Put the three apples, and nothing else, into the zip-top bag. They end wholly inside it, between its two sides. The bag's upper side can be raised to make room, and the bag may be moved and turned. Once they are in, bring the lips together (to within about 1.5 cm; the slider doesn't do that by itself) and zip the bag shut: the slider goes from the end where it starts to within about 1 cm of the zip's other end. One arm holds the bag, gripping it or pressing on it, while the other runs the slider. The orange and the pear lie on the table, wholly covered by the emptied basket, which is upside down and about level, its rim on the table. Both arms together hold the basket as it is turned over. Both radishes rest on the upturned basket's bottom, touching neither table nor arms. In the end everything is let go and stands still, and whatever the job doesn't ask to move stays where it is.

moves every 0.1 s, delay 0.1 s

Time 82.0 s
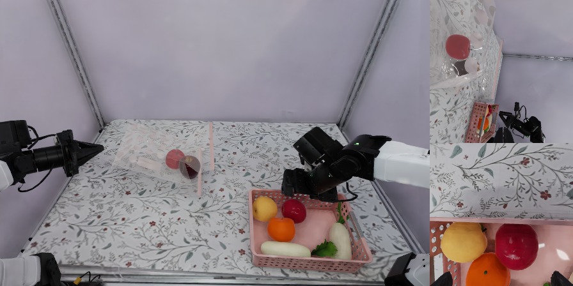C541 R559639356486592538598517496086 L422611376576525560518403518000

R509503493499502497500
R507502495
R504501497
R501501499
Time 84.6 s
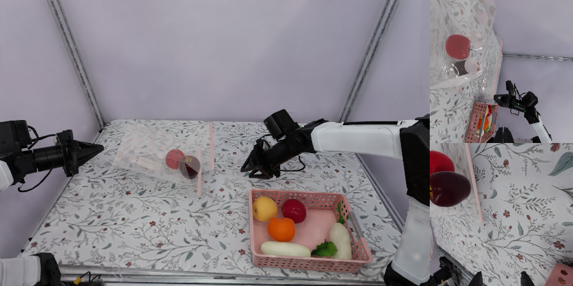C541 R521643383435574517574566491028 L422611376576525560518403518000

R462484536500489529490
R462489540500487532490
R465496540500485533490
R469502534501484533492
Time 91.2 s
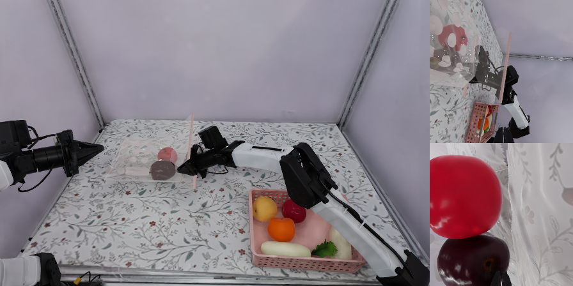C541 R469666400418557509555582487000 L422611376576525560518403518000

R516455511504501506500
R510445513507500509500
R507447510507498509500
R508454506506498508500
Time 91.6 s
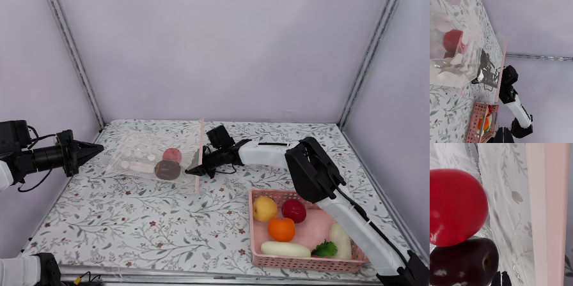C541 R473663401418556510554583487000 L422611376576525560518403518000

R508459506505498507500
R509461507505499507500
R508461507505499507500
R508461507506499507500
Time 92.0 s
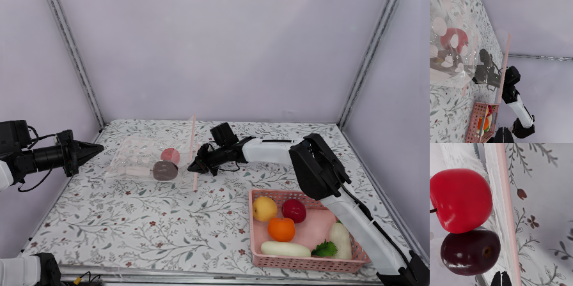C541 R476661401417555509554583487000 L422611376576525560518403518000

R507459507506499507500
R504460507506499507500
R502461506506499507500
R500463506506499506500
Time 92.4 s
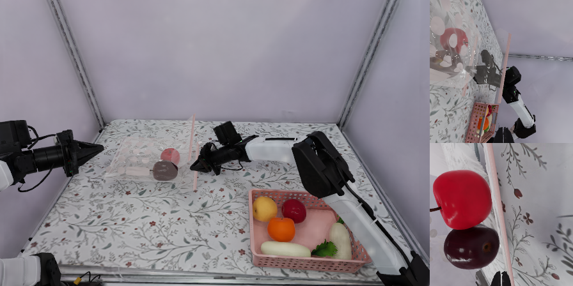C541 R477660402416554509553584487000 L422611376576525560518403518000

R500465505506500506500
R500466506505500506500
R500466506505500506500
R499467506505500506500
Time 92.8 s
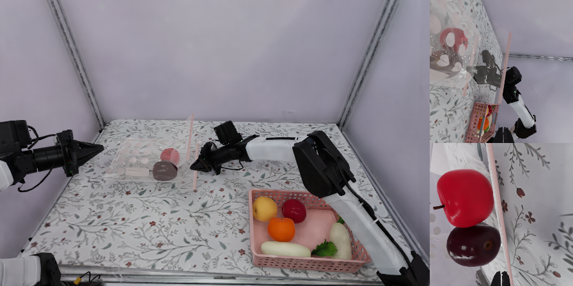C541 R477657402416553509552585489000 L422611376576525560518403518000

R500474505504500504500
R500487503502500502500
hold
R500509498
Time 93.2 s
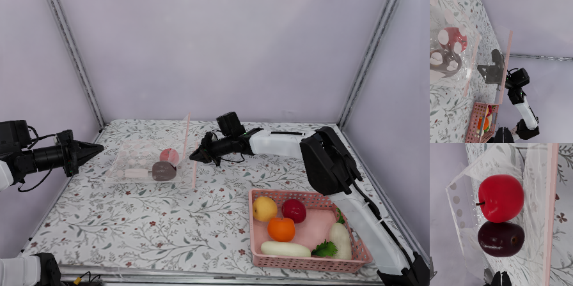C541 R477648404413548512548588493000 L422611376576525560518403518000

R500510498
R500510499
R500510499
R500510499
R500509499
R500509499
R500509499
R500509499
R500508499
R500506499
R499502499
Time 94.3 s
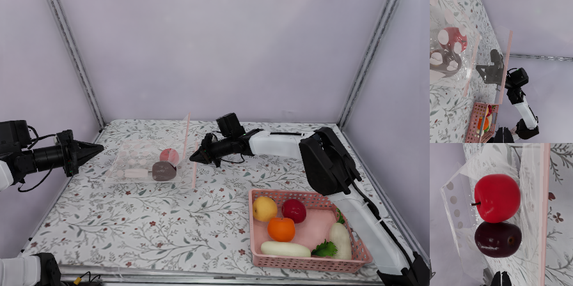C541 R477651403414550511549587492000 L422611376576525560518403518000

hold
R499497501
R500497501
R513490502
R526483503
R533479502
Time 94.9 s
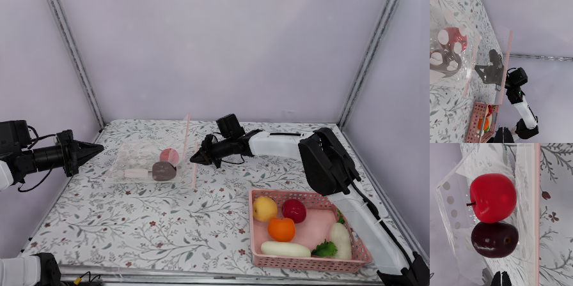C541 R479653403414551510550586490000 L422611376576525560518403518000

R541468500502500499507
R543453498505500499507
R537451493506499499507
R536457483506499495517
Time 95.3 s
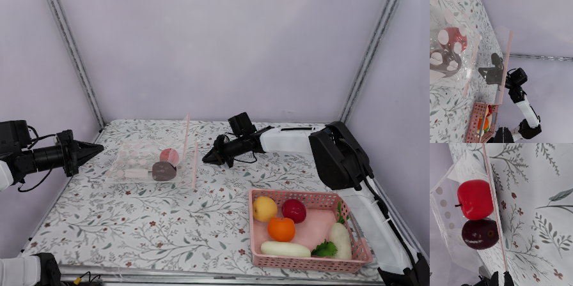C541 R492649404417554512553584488004 L422611376576525560518403518000

R536469475506500491517
R541480469505501487511
R533485477504502488500
R534484479505502488517
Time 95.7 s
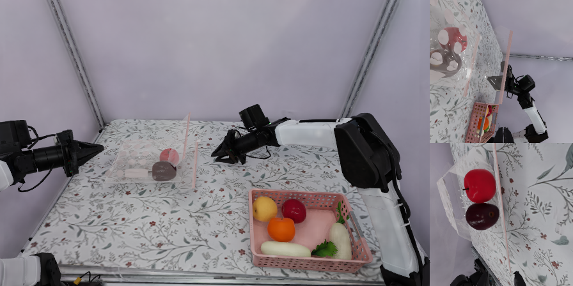C541 R501643396422561513560579491020 L422611376576525560518403518000

R536485479506503487517
R544489471505504484511
R536487477505504487500
R536484478506503487517
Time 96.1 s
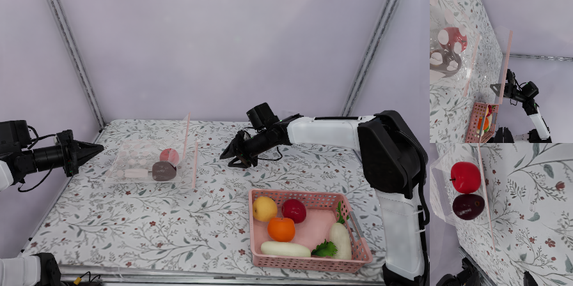C541 R510640390430569516569572492037 L422611376576525560518403518000

R537487477506503486517
R544492471504504483511
R536493475504503486500
R537490476504503485516
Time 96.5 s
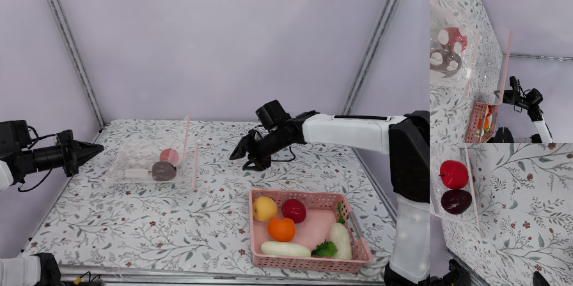C541 R521636384440577522577563493056 L422611376576525560518403518000

R539492474505503485516
R545495468504504482510
R537496472503503485500
R536494473504503485514
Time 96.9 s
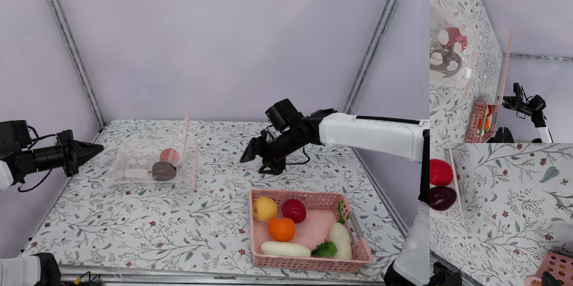C541 R530634377449582525584554493069 L422611376576525560518403518000

R538498472504503484514
R545503466503504481509
R537501473503503485500
R538503474503503485505
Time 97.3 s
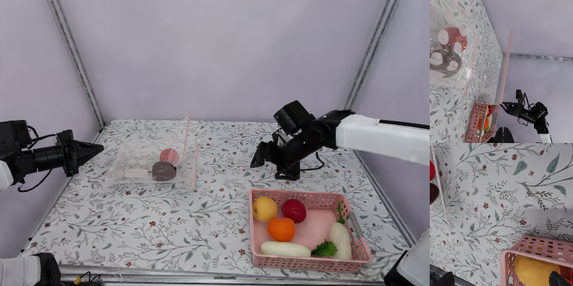C541 R539632370461587530590543492083 L422611376576525560518403518000

R540509474503503484505
R544515470503503482500
R537511474503503484500
R533509479504503486500
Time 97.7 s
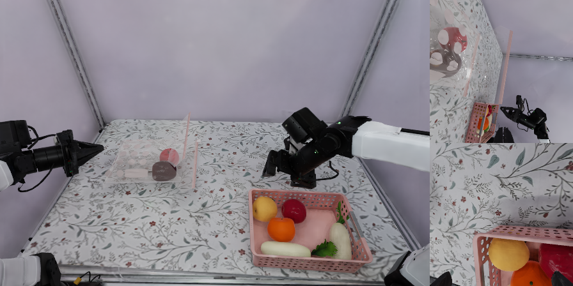C541 R548634363472591532594532491087 L422611376576525560518403518000

R529510483503503488500
R528513483502503488500
R526511485502503489500
R523508487503502490500
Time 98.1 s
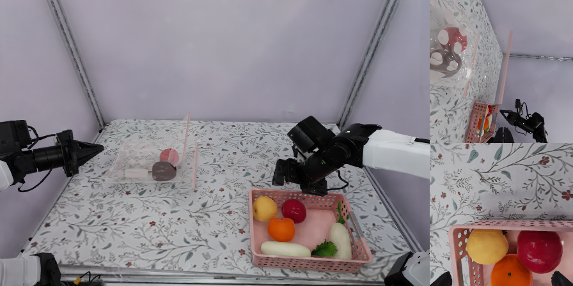C541 R553637359479592534596525491087 L422611376576525560518403518000

R521507489502502492500
R519507489502502492500
R518507490502502493500
R518507490502502493500
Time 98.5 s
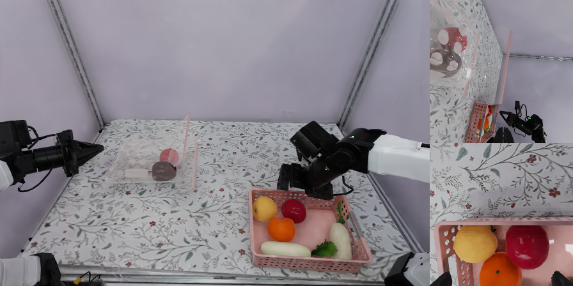C541 R556638357484592535597521491087 L422611376576525560518403518000

R518507490502503493500
R516505492501503494500
R513504493501502495500
R512504495501502496500
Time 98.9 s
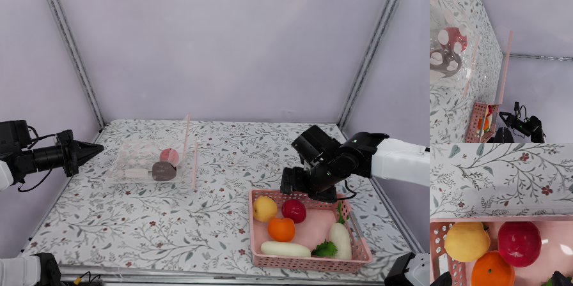C541 R558638356486592536598519491087 L422611376576525560518403518000

R511504495501502496500
R511504495501502496500
R510503496501502496500
R508502496501502497500
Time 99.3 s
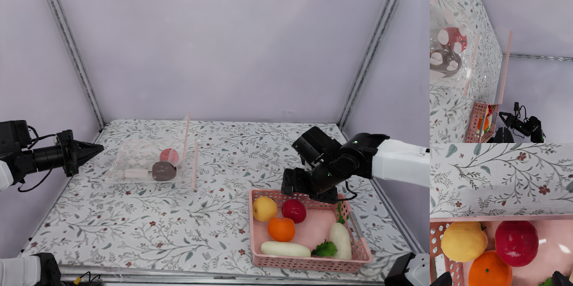C541 R559639355487592536598517490087 L422611376576525560518403518000

R505501497
R503501498
R502501499
hold
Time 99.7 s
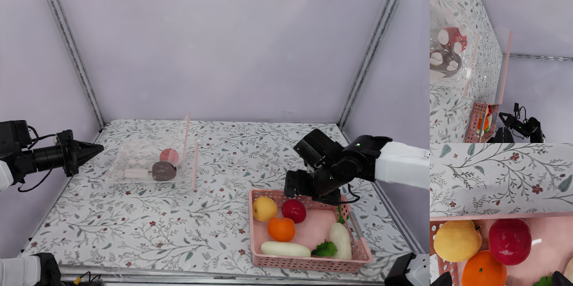C541 R561639355490592537598515489087 L422611376576525560518403518000

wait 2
R499513499496499498500
R499526498493499495500
R499538499490499493500
R499542501490499492500
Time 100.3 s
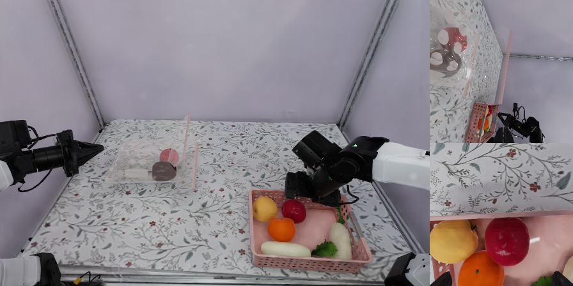C541 R561644354494594532599510488087 L422611376576525560518403518000

R497534504492499495500
R495526506495499497500
R495520507496499498500
R495519506496499499500
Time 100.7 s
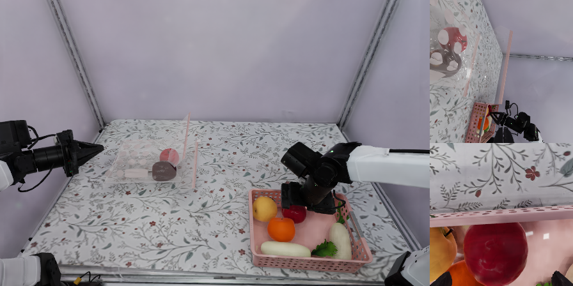C541 R562654353501597524599502488087 L422611376576525560518403518000

R496517505496499499500
R495514505497498499500
R495511505
R495510505
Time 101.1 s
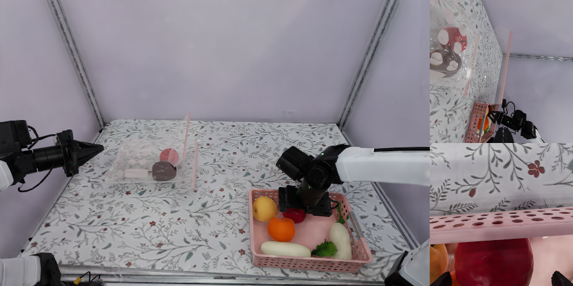C541 R562658353504598521599499488087 L422611376576525560518403518000

R495510505499498501500
R496511505498498500500
R497512504
R497510503
